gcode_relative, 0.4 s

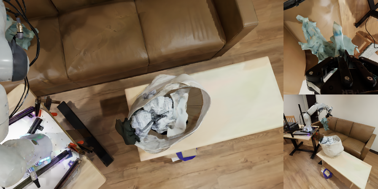R 302 600 187, -51 6 -86, -67 -65 35, 9. Camera 445 -265 1080, 10 11 -99, 73 -68 0

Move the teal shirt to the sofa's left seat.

G91 G1 X-4.6 Y-0.9 Z-55.1 A1.1 B0.8 C5.9 S0.5
